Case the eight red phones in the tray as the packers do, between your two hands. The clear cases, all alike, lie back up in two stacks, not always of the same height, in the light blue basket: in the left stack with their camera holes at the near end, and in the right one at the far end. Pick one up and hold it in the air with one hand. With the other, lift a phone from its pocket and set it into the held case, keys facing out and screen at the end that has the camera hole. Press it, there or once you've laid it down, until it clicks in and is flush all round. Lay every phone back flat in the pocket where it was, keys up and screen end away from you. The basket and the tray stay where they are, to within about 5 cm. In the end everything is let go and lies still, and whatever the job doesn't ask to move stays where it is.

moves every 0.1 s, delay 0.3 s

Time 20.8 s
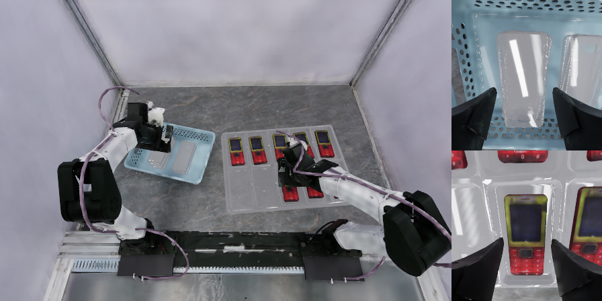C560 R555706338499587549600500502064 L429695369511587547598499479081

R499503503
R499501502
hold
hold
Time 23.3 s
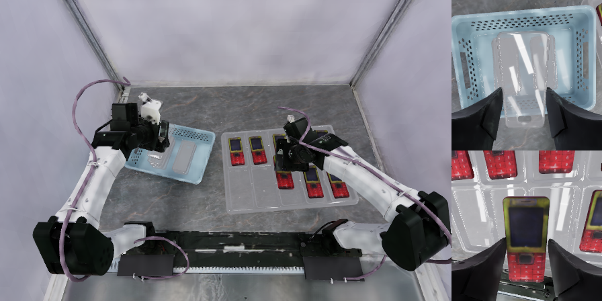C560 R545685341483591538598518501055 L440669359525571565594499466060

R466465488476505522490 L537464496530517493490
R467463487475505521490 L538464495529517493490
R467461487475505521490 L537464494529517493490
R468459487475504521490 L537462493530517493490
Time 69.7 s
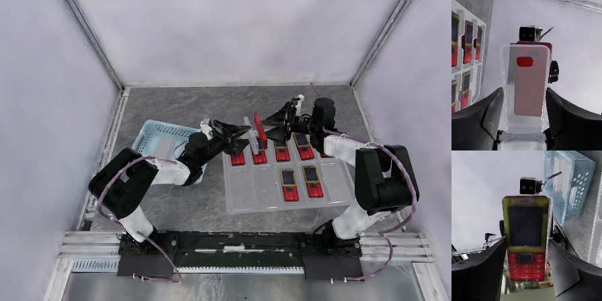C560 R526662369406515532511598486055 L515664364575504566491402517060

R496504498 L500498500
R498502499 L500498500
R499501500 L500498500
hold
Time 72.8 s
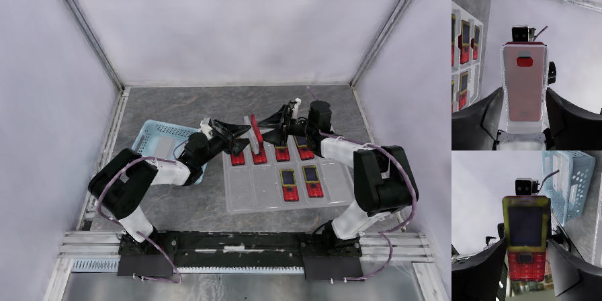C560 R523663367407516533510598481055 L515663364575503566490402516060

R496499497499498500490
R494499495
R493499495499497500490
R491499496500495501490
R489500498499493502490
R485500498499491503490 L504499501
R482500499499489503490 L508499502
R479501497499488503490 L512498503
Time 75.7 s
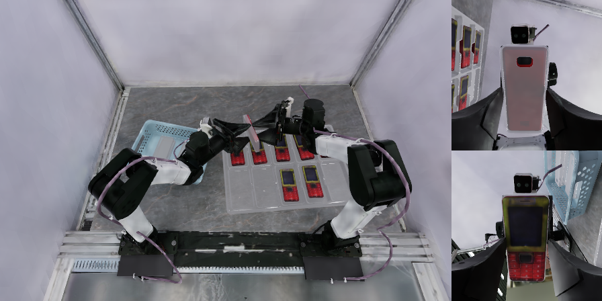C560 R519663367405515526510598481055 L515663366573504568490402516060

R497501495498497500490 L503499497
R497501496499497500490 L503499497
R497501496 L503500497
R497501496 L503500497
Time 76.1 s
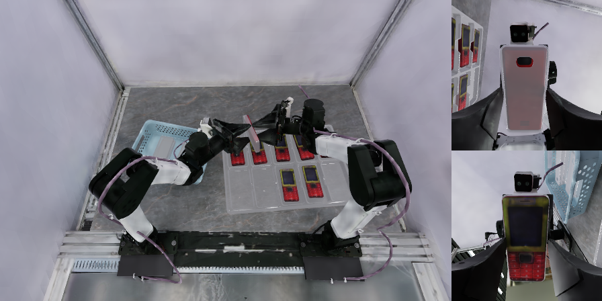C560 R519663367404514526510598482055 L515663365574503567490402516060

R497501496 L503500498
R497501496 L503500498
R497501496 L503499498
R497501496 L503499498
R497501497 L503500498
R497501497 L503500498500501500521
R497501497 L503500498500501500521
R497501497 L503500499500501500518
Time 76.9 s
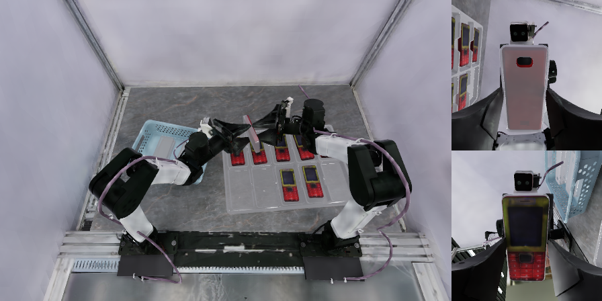C560 R519663367404514525510598482055 L515663365574503567490402516060

R504501508500504499490 L498505506498497502500
R508501515501507499490 L495507510498494502500
R508501515502507499490 L495506511498494502500
R506501513502507499490 L495506510498494502500
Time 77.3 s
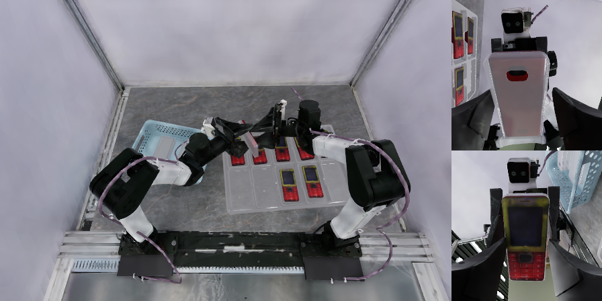C560 R516663362402514516510597480055 L518661362578500562489402514079

R517501514502507498490 L484507507498496503500
R527500513503505497490 L475508502498498504500
R538503513506507493490 L464510500499501510500
R542504512510508490490 L455511495500503515500
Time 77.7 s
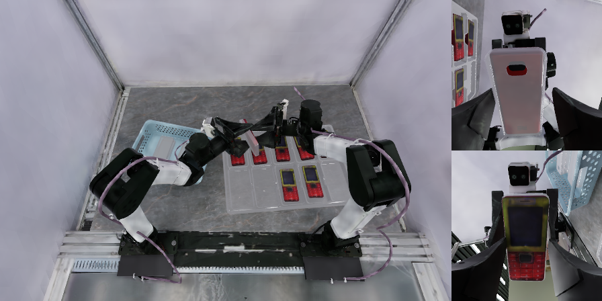C560 R517663364403514520510597479055 L517661363577500564489402514079

R532499506512505490490 L464507491501505515500
R529499505515506487490 L467510488501508519500
R531502508517507484490 L468521486499511523500
R534506509518510482490 L464527487497512528500
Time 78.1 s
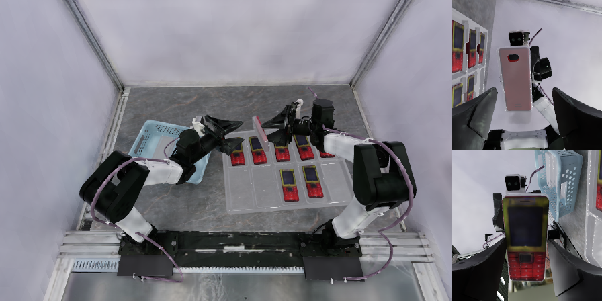C560 R529667369407520530514597479055 L507662367574505567495401514079

R538509512519512480490 L460523491498512529500
R539511511519512478490 L463517490500513529500
R538514507517511477490 L464515488500514528500
R539520500514510475490 L463519486499514529500
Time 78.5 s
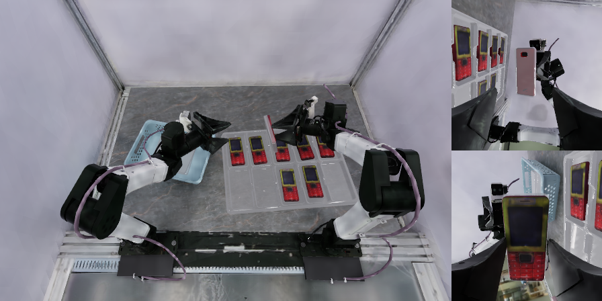C560 R539669371414528542526596488055 L495665367574520565514402513079

R541523496511509473490 L462520485498514529500
R543524492509507472490 L461519485498514528500
R544523489508506471490 L461517484499513528500
R532518490505503478490 L472515483498511520500
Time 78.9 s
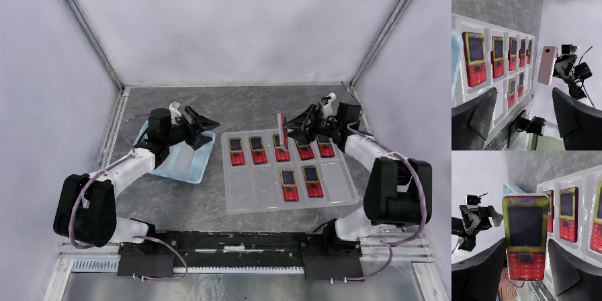C560 R552673374427538557545589498055 L483667369570538561541409509079

R531518486503502477490 L473515483497511520500
R532518485502501476490 L470516486497510521500
R527515486502500480490 L474512490498508517500
R531515482501500479490 L470513492498507519500
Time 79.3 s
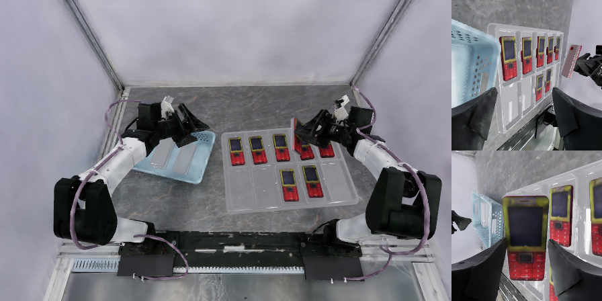C560 R565678373443550565565576498055 L473670369564553556562421504079

R534517479500499478490 L468516491497507520500
R528516481499499480490 L472515491497507518500
R529515477498498479490 L468513493498506519500
R530515475497497478490 L467514492498507520500
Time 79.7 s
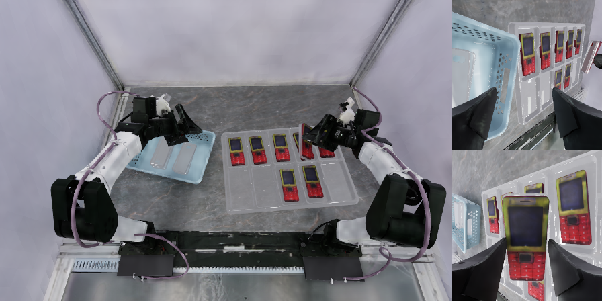C560 R573682369455559567578563498055 L465671368557562553574433499079

R527514476497496480490 L471512493497506518500
R528514471495495480490 L468512494498506519500
R528514467493494479490 L467512493498506520500
R524513468493494482490 L470511492497506518500
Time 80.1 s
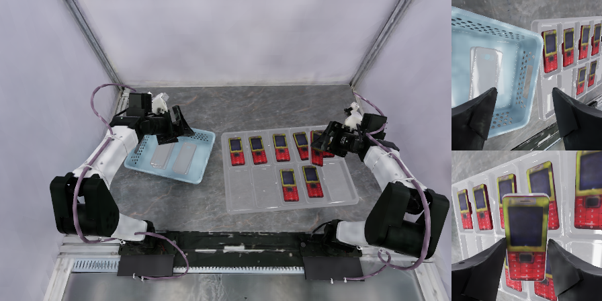C560 R583686363467567566588547497055 L457674369548571551585447494079

R525515466492493481490 L468510493498506519500
R526518464491493480490 L466511494498506520500
R523518467491493482490 L469510493497505518500
R523522468491494483490 L469509494497505517500
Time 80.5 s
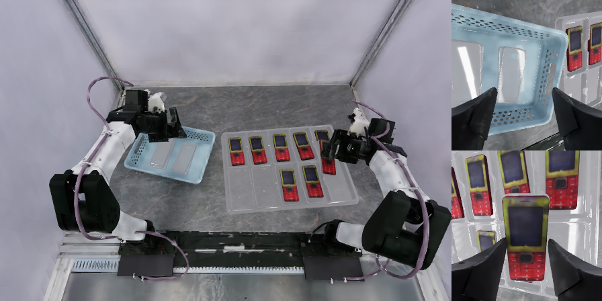C560 R591688355478575562595530497055 L449676370537578550592463490079

R521523472492494484490 L471508494497505516500
R519523476493494486490 L474507494498505515500
R513524483495495490490 L477507494498504513500
R509521492498496493490 L481506494497504511500
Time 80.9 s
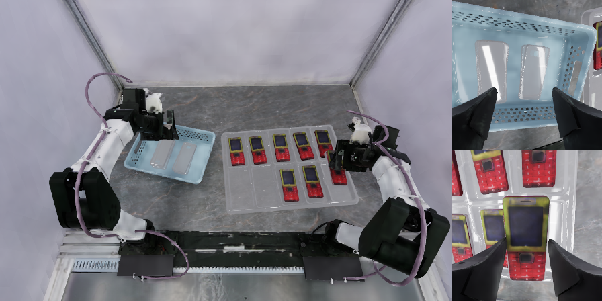C560 R598693347489583555599514499055 L440678370526583550597479486079

R505520498500497495490 L484505494497503509500
R504517502501498496490 L486505494497502507500
R504512504502498497490 L489504493497501505500
R504511504501498498490 L490503493497501504500
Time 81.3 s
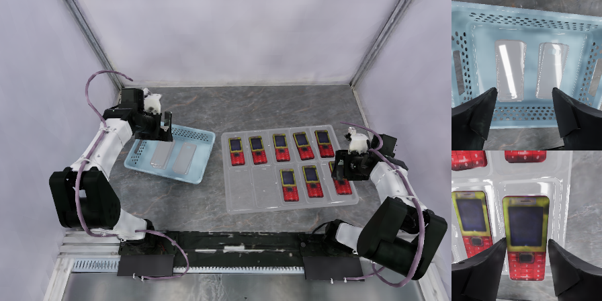C560 R601700340494587550600506502055 L435679370517585550598491482079

R503512504 L491504493497501504500
R502514503 L491504493497501504500
R501514502 L491504493497501504500
R501511501 L493504493497501503500
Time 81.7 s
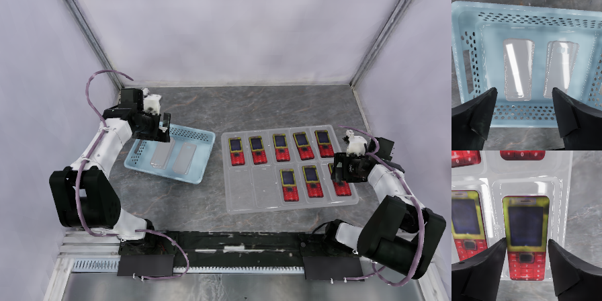C560 R602703340495586550600504503055 L432680371514586550598496480079

R501508502 L495504493497500502500
R501507502 L496504493497500501500
R501507502 L497504493497500500500
R500508501 L498504493497500500500
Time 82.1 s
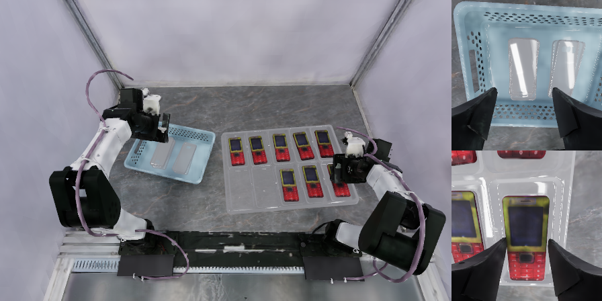C560 R602705341495586550600504503055 L430680371511586550598499479079

R500508500 L498504493497500500500
R500507500 L500503493497500500500
R500507500 L500503494
R500506500500499499514 L500502496
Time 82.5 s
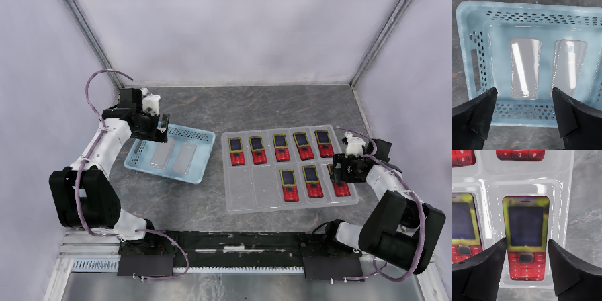C560 R602706341495586551600504503055 L430680371510586550598500480079

R500506500500499499509 L500502498
R500505500499499499507
R501504500
R500503499
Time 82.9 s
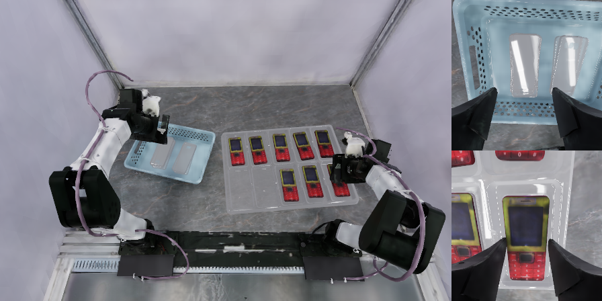C560 R603706341495586551600503503061 L430680369510587548598500480079

hold
hold
hold
hold
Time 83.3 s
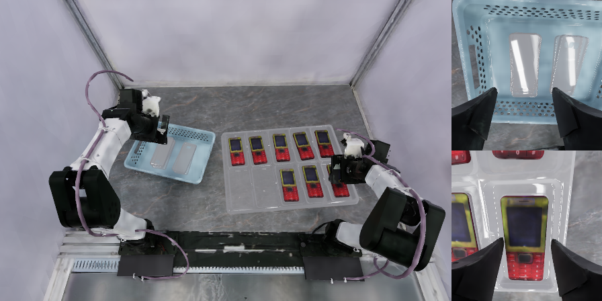C560 R603707341496586550600503503064 L430681369510587548598500480079

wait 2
R499491501
R499483502
R502479513501502499500
R505475527503504496500
R504480536504502496464
R500489535503501498464
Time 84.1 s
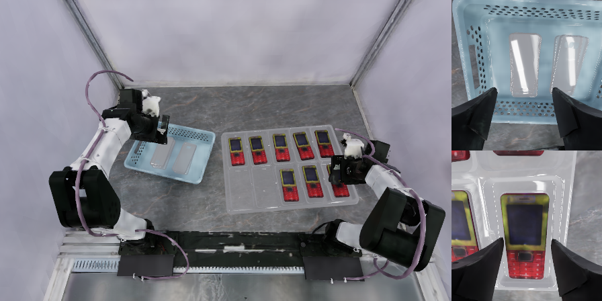C560 R603707340496587549600503503064 L430681369510587548598500480079

R501499527503501499475
R503501522504502499500
R505502519506502499500
R505506516506502499500
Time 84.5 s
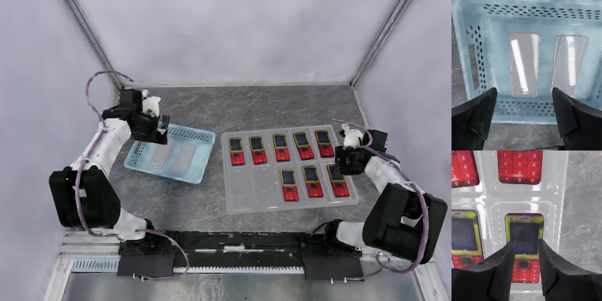C560 R603703348498586551600499505029 L430681369510587548598500480079

R500515505501502501500
R495525492495502503500
R495521491494502503500
R495517491494502503500
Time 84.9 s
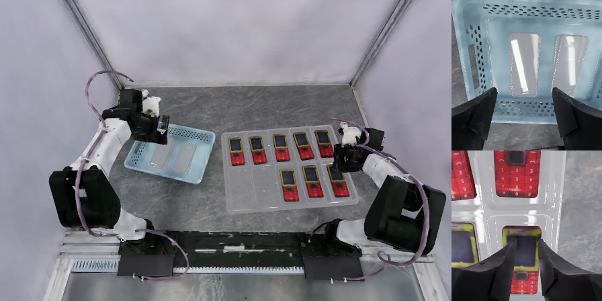C560 R604705352499585553600497505028 L430681369510587548598500480079

R495504492495502503500
R495494492495502503500
R495485497495502503500
R495476503495502503500
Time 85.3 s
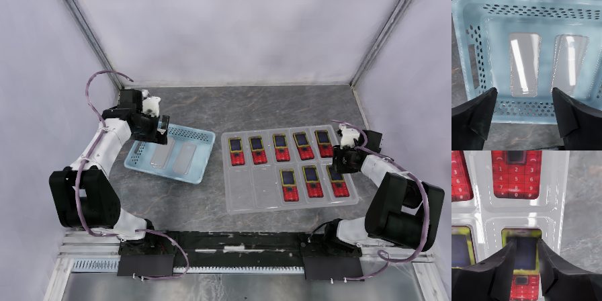C560 R603707352499585553600498505028 L430681369510587548598500480079

R495475521497503502536
R495477537500503501536
R495486540499504501525
R495495540497504502500 L500507500
R497496541498505502500 L500515500
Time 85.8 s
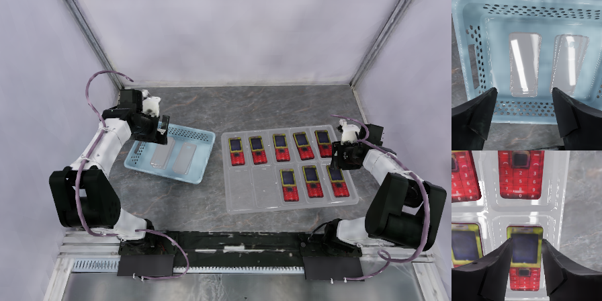C560 R602702354498586551600499505050 L430681369510587548598500480079

R497494544499505502500 L500521500
R497494544500505501500 L500527502
R497495540500505501500 L500527504
R498496534500505501500 L500526506
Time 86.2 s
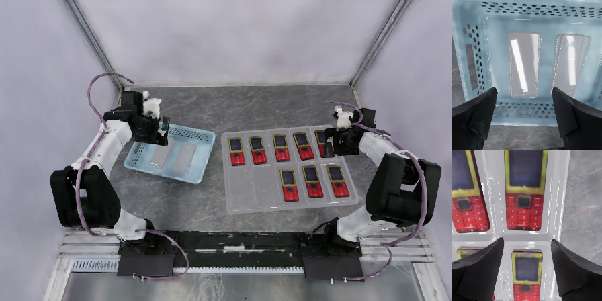C560 R601701367498587549600499505063 L430684368510588547598499480079

R498497523499505501500 L500516507
R499500517499504501500 L500512508504500500500
R499503514499504501500 L499509508504500500500
R499505514499503501500 L499510506
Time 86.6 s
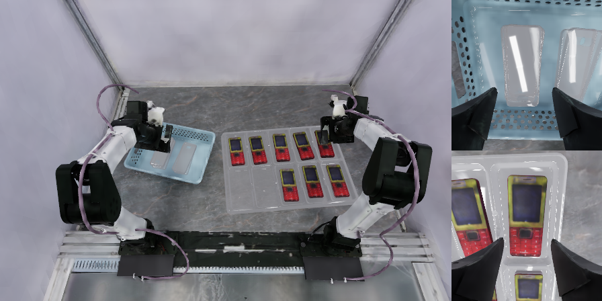C560 R600701379498587550600500504063 L430694367510589545598499480079

R499505514500503501500 L500510505
R499502514 L500508504
R499501513502502501500 L500507504
R500500513503502500500 L500507503
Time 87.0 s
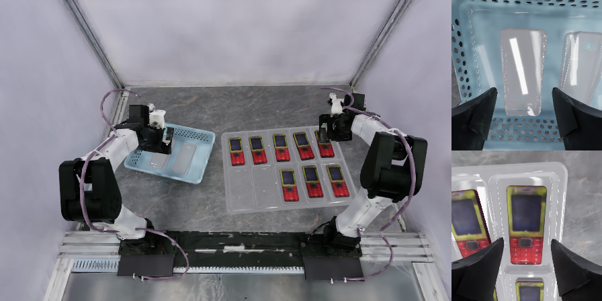C560 R599703381499588548600500502063 L430698368510588546598499480079

R501502512503502500500 L500508503
R500501511503502500500 L500506503
R500501510503502501500 L500503503
R500500508 L500499503
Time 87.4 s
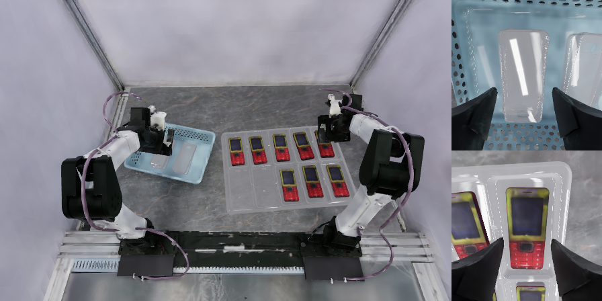C560 R599705382499588547600500502063 L430701368510588547598499480079

R499501507 L500498502
R500501505 L500498501
R500501505
R500501504
